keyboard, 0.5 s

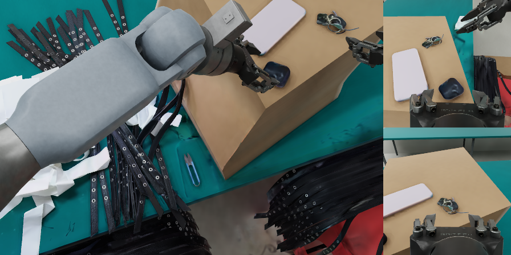R 350 687 529, -18 58 80, 98 1 21, 63. L 152 700 462, 61 72 33, 43 5 -90, 75. Camera 1125, 0 90 43, 100 0 0

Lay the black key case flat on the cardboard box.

L> a23 r28 s18 z2
